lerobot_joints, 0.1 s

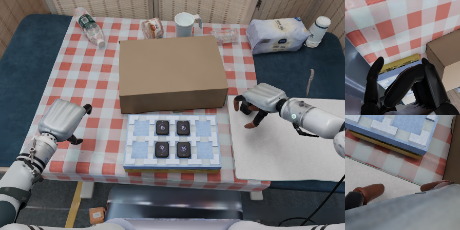R joints 39 -68 7 -98 -72 36 -21, 379 -219 83, -15 43 -89, 94 35 1, 53, tips -6 86 132, -13 129 157, -17 76 90, -33 82 79, -47 83 64. L joints -23 -79 6 -112 68 81 54, 327 260 107, 16 -45 -88, 94 -20 27, 74, tips 30 82 134, 44 144 144, 33 86 79, 49 84 69, 60 88 52. Camera 13 15 723, 50 -2 -87, 0 -100 2
{"right_j1.pos": 38.9, "right_j2.pos": -67.6, "right_j3.pos": 7.4, "right_j4.pos": -97.7, "right_j5.pos": -71.8, "right_j6.pos": 35.9, "right_j7.pos": -21.5, "right_grip.pos": 52, "right_thumb_x.pos": -5.6, "right_thumb_y.pos": 85.9, "right_thumb_z.pos": 132.3, "right_index_x.pos": -12.9, "right_index_y.pos": 129.0, "right_index_z.pos": 157.1, "right_middle_x.pos": -17.4, "right_middle_y.pos": 75.9, "right_middle_z.pos": 90.0, "right_ring_x.pos": -32.5, "right_ring_y.pos": 82.1, "right_ring_z.pos": 78.9, "right_little_x.pos": -47.2, "right_little_y.pos": 83.1, "right_little_z.pos": 64.4, "left_j1.pos": -23.1, "left_j2.pos": -78.5, "left_j3.pos": 6.3, "left_j4.pos": -111.7, "left_j5.pos": 68.1, "left_j6.pos": 81.5, "left_j7.pos": 53.5, "left_grip.pos": 75, "left_thumb_x.pos": 30.2, "left_thumb_y.pos": 81.9, "left_thumb_z.pos": 134.2, "left_index_x.pos": 44.4, "left_index_y.pos": 144.1, "left_index_z.pos": 143.5, "left_middle_x.pos": 32.8, "left_middle_y.pos": 85.7, "left_middle_z.pos": 78.9, "left_ring_x.pos": 49.4, "left_ring_y.pos": 84.4, "left_ring_z.pos": 69.2, "left_little_x.pos": 59.6, "left_little_y.pos": 88.3, "left_little_z.pos": 52.1}

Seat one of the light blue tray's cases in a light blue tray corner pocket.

{"right_j1.pos": 41.7, "right_j2.pos": -67.5, "right_j3.pos": 6.7, "right_j4.pos": -91.4, "right_j5.pos": -81.6, "right_j6.pos": 34.1, "right_j7.pos": -17.1, "right_grip.pos": 50, "right_thumb_x.pos": -5.6, "right_thumb_y.pos": 85.9, "right_thumb_z.pos": 132.3, "right_index_x.pos": -12.9, "right_index_y.pos": 129.0, "right_index_z.pos": 157.1, "right_middle_x.pos": -17.4, "right_middle_y.pos": 75.9, "right_middle_z.pos": 90.0, "right_ring_x.pos": -32.5, "right_ring_y.pos": 82.1, "right_ring_z.pos": 78.9, "right_little_x.pos": -47.2, "right_little_y.pos": 83.1, "right_little_z.pos": 64.4, "left_j1.pos": -23.1, "left_j2.pos": -78.5, "left_j3.pos": 6.3, "left_j4.pos": -111.8, "left_j5.pos": 68.1, "left_j6.pos": 81.5, "left_j7.pos": 53.5, "left_grip.pos": 75, "left_thumb_x.pos": 30.1, "left_thumb_y.pos": 81.7, "left_thumb_z.pos": 134.5, "left_index_x.pos": 44.3, "left_index_y.pos": 144.7, "left_index_z.pos": 143.5, "left_middle_x.pos": 32.8, "left_middle_y.pos": 85.7, "left_middle_z.pos": 78.9, "left_ring_x.pos": 49.4, "left_ring_y.pos": 84.4, "left_ring_z.pos": 69.2, "left_little_x.pos": 59.6, "left_little_y.pos": 88.3, "left_little_z.pos": 52.1}
